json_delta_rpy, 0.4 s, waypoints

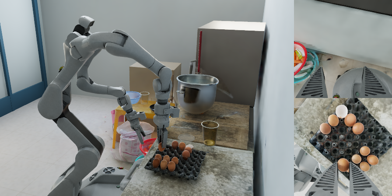R 479 -328 134, 0 -1 -100, 46 -89 1, 34. L 332 204 -129, 41 -4 -91, -1 -100 4, 119. Base. Camera 496 -1717 904, -7 94 -34, 100 7 0

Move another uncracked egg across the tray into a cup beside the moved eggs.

{"right": {"position": {"x": 0.9, "y": -0.6, "z": -14.5}, "rotation": {"roll": 0.1, "pitch": -0.2, "yaw": -0.1}, "grip": 0.25}, "left": {"position": {"x": 0.1, "y": 0.0, "z": 0.1}}}
